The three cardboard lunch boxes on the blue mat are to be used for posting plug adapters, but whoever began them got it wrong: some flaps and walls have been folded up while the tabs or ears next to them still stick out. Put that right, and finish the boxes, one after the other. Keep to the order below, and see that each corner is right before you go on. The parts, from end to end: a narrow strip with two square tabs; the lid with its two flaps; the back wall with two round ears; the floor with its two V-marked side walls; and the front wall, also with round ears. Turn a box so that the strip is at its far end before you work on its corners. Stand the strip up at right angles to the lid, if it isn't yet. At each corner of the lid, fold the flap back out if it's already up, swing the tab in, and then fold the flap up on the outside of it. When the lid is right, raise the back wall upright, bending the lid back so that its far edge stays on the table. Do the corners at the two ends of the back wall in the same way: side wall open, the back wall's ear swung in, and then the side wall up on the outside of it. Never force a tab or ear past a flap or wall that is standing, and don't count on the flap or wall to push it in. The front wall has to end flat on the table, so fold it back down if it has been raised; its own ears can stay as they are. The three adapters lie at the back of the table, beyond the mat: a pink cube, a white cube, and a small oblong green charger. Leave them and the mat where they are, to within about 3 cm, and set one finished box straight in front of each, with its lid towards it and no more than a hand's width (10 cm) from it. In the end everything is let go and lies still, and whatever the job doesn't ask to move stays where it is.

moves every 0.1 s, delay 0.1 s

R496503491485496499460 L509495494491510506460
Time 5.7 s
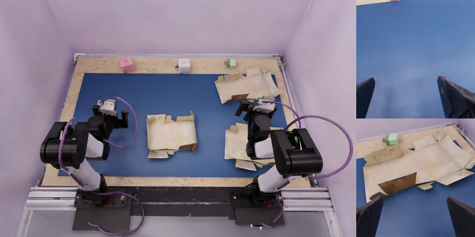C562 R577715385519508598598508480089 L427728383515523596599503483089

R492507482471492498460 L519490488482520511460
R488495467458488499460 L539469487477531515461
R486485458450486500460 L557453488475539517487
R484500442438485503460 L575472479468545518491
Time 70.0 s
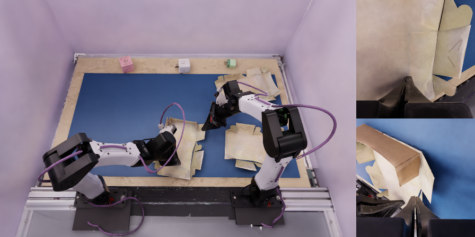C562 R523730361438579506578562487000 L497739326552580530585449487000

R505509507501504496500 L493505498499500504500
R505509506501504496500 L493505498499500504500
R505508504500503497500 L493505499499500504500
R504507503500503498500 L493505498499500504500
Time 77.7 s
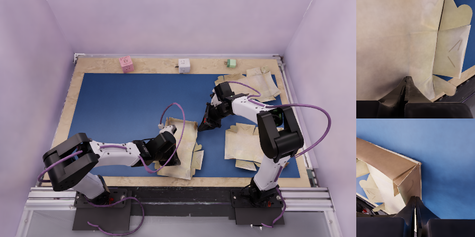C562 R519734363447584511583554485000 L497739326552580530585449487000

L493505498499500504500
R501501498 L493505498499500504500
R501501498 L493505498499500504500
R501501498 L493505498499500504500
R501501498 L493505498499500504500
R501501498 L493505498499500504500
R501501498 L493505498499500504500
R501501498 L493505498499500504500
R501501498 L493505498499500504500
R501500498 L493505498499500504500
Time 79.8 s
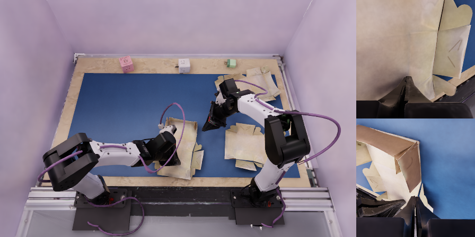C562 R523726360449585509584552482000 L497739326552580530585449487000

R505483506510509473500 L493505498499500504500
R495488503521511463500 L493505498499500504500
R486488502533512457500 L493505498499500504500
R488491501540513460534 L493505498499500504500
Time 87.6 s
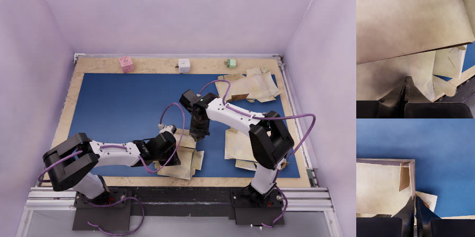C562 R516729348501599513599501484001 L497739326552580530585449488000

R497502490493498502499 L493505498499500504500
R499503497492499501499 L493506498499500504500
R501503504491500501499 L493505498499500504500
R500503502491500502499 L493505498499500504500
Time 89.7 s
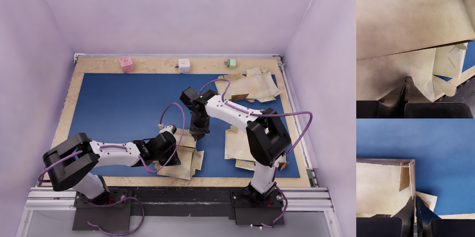C562 R516729348500600507599501484002 L497739326552580530585449488000

L493505498499500504500
R499499498 L493505498499500504500
L493505498499500504500
L493505498499500504500
L493505498499500504500
L493505498499500504500
R500499499500501501536 L493505498499500504500
R500499499500501500536 L493505498499500504500
R501500500501500499529 L493505498499500504500
R505502504502500496500 L493505498499500504500
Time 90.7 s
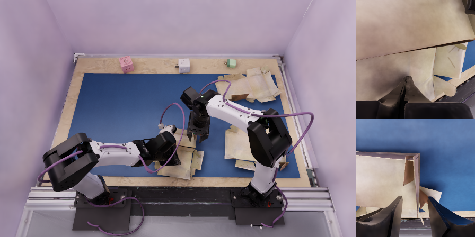C562 R514728347495600504598505483036 L497739326552580530585449488000

R506503505503500496500 L493505498499500504500
R506503504503500496500 L493505498499500504500
R506503504503500496500 L493505498499500504500
R509494499500500495500 L486500494497500507500
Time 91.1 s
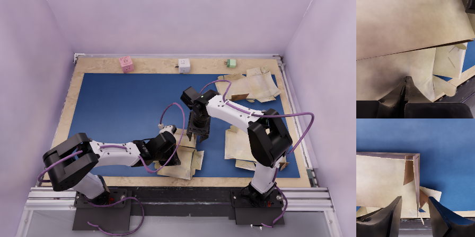C562 R514728347496600505598505483036 L497739326552580530585449488000

R511485493497500494500 L480494490495500510500
R508469493497499496500 L482475491496500509500
R503455497 L487457494497500506500
R495449504503502502500 L495447490496503502500
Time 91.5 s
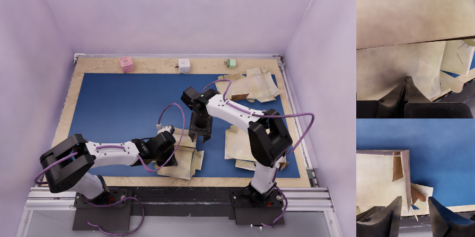C562 R517726346501600503599499483036 L492739324545585527589456491000

R493449506505504504500 L504440488494505498500
R477464494508506511500 L499448501491509499500
R461477483512507518500 L492457514488514502500
R453497454511502523500 L489472522487512502500
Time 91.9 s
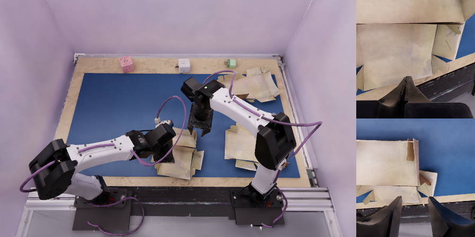C562 R515714348498600508598504480036 L491727324541588524591459491000

R451512432509499525500 L491486519486511501500
R464522442504498521464 L498492501489511498500
R473523461501500517464 L505489493493510495500
R478514489500502513477 L512482493498508492500
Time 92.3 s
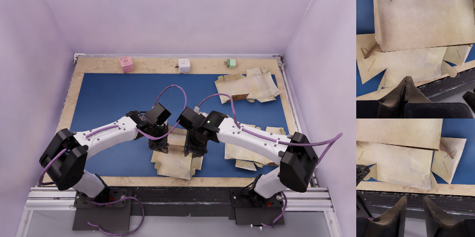C562 R506718325481597516597522486012 L483726332533594510594467494000

R483506501500503509500 L515479497500507491500
R483497503501501508500 L516479499501506491500
R486496502500500506500 L516479500502505490500
R490497500500500505500 L515481501502504491500
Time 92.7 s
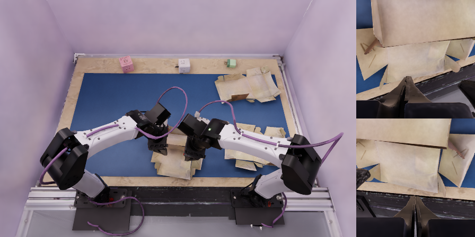C562 R504721324476595517595527482000 L484725331534594507594466492000

R491498499499499504500 L510486500502503493500
R493498499499499503500 L508489501502502495500
R495499498 L505493502502501497500
R497500499 L503497502
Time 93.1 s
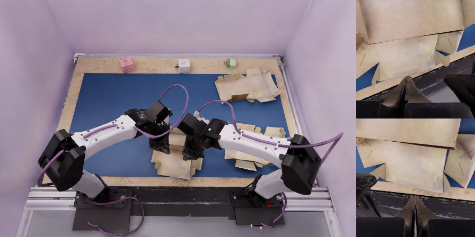C562 R502721324473595517594530482000 L486722331540591506591461489000

L501500502
L501501502
hold
hold
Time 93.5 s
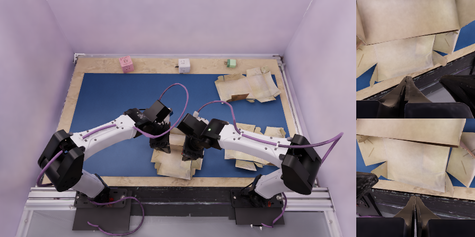C562 R501721324472594517593531483000 L487721331541591507591460489000

hold
hold
L499501500
hold
L499501500
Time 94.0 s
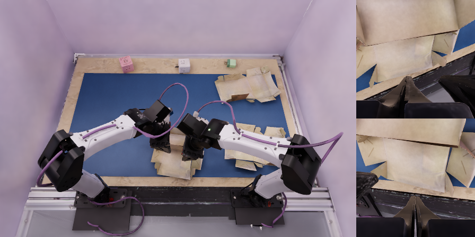C562 R501721324472595516594531483000 L487721332541591507591459488000

L499501500
hold
L499501500
hold
L499501500
L499501500
hold
R488502500515507503500 L495495510503503493500
R475505499529515506500 L491488520507507486500
R470514490528512507500 L474492534509504482500
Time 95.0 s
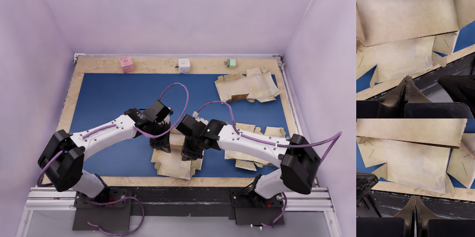C562 R500722323472594521594531483000 L486720333543590508590458487000

R474519487520510508500 L459500543509499481500
R486523502512510507500 L462508534507499485500
R496531510508509504500 L475511524505501488500
R503536509505507500500 L495513511505506491500
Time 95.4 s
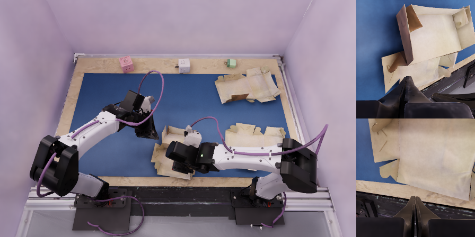C562 R492727317469587538591539486000 L473720347553583519585448492000

R506535505503504499500 L505516504505507492500
R504527504503503500500 L505529497501506495500
R504522503503502500500 L502539492497504497500
R505518503503502500500 L500536491496503498500
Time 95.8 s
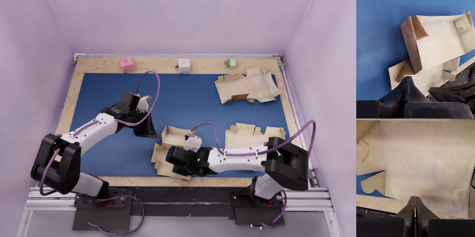C562 R492736318471587539591538484000 L473725349557579521582444487000

R507517502502502499500 L500529492496503498500
R509514502502502498500 L501516495499503497500
R509511502502502498500 L502508497500503497500
R508509502502502498500 L501506496499503497500
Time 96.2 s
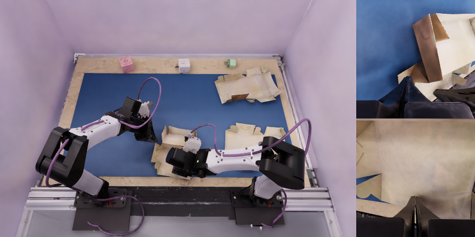C562 R492739318470587540591538484000 L472732348557580519582445488000

R509508501502502498500 L501506494498503497500
R510508501502502498500 L500507493498503498500
R510508501502502498500 L500507493497502498500
R508507501 L500506494497502498500
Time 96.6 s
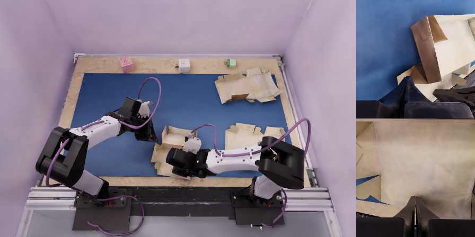C562 R492740318470587540591539483000 L473732348558579519582444486000

R507505501 L500504496
R507504501 L500502498
R507504501
R507505500
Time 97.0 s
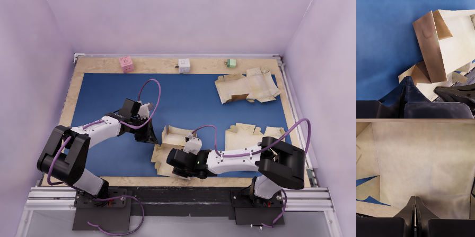C562 R492740318470586541590539483000 L473734347559579516581442487000

R507505500 L502502493498500502500
R507505501 L504505486496501505500
R507505501 L507505481495502505500
R507505500 L509505479494501506500
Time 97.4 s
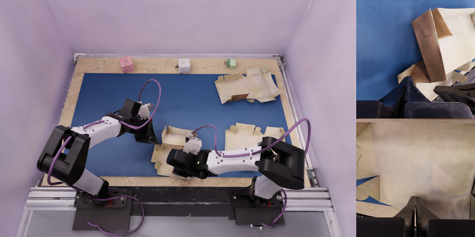C562 R492740319470586541590539483000 L473734346559579516580442486000

R507504500 L509504481494500505500
R507505500 L509504484495498504500
R507505500 L509503486495498504500
R507505500 L509502488496498504500
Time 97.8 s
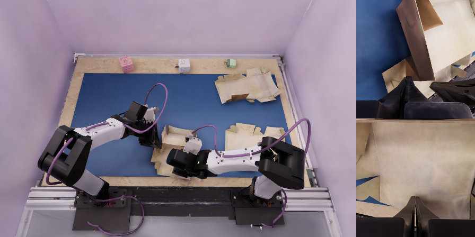C562 R492740319470586541590539483000 L477734341559580510580443483000

R507505501 L507501493498497503500
R507505500 L504501496498497503500
R507505500 L490499509500495500500
R507505500 L477496521502495497500
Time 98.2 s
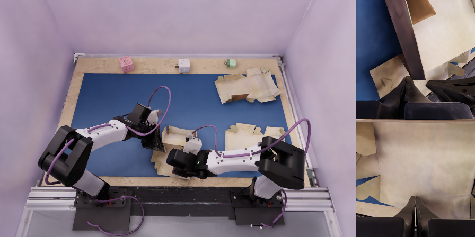C562 R492740319470586542590540483000 L480734338559580508580443483000

R507505500 L471496534507493498500
R507505500 L470497542513492501500
R507504500 L476501529511496504500
R507505500 L478504520509498507500
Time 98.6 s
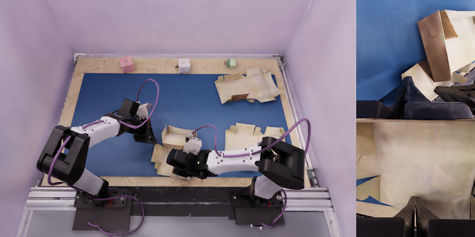C562 R492740319470586542590540483000 L472734347559579516581442489000

R507505500 L483504511505498507500
R507504500 L487504507503498506500
R507504500 L492503504502499505500
R507505500 L494502502501499504500
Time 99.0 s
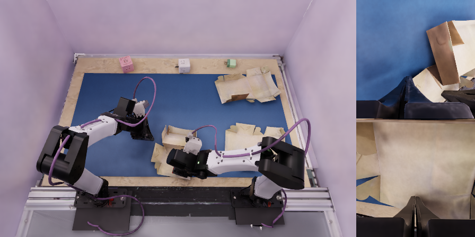C562 R492740319470586542590540483000 L468734351557579522582444485000

R507505500 L495502502501498504500
R507505500 L495502502501498504500
R507505500 L495502502500498504500
R507504500 L497501501
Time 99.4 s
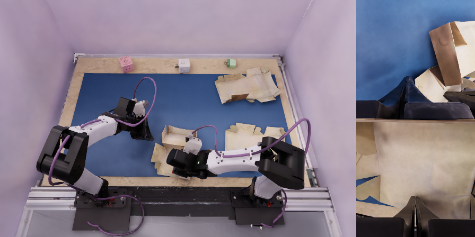C562 R492740319470586542590540483000 L467735351556580523583446485000

R507505500
R507505500
R507504500 L501498500
R507505500 L502497501
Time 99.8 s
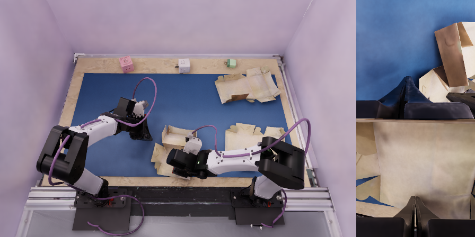C562 R492740319470586542590540483000 L466736351553581523585448486000

R507505500 L502497501
R507505500 L502497502
R507505500 L502497502
R507505500 L502497503
R507504500 L502497502
R507505500 L502497502
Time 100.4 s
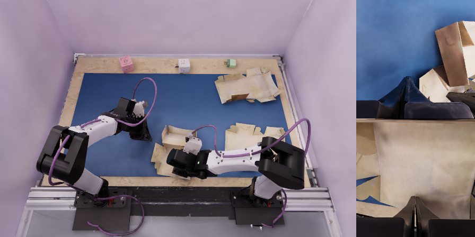C562 R492740319470586542590540483000 L466735351553582523585449487000

R507505500 L501498501
R507505500
R507505500
R507505500
R507504500
R507505500 L494506491498501506500
R507505500 L487513483495502512500
R507505500 L489515475492503514500
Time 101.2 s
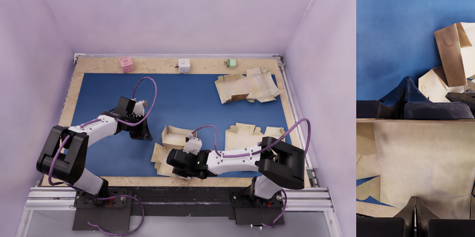C562 R492740319470586542590540483000 L466735351552582522585449487000

R507504500 L494514470491504513500
R507505500 L506509467491505508500
R507505500 L515504466490506504500
R507505500 L521498473492504497500
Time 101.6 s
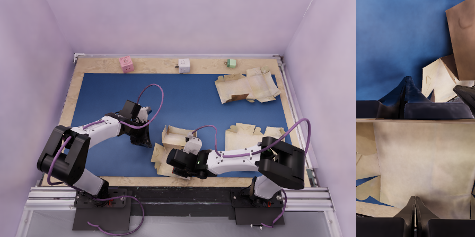C562 R492740319470586542590540483000 L466738343545588513589456485000

R507505500 L525494480493502492500
R507505500 L524490488494500489500
R507505500 L526488491495500487500
R507505500 L523488493496500488500
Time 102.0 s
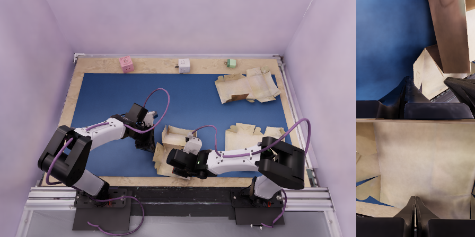C562 R492740319470586542590540483000 L472737337549587506587452485000

R508505500 L520489495497500489500
R507505500 L515492497498500492500
R508505500500500497500 L510494498499500494500
R508505500500500497500 L508496499500500495500
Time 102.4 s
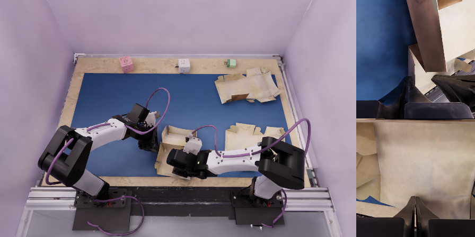C562 R492740319470586542590540483000 L476735336555583504583446487000

R507505500500500497500 L506497499500501496500
R507504500 L505497499500501497500
R507504500 L505497498500501497500
R508505500500500497500 L504498498
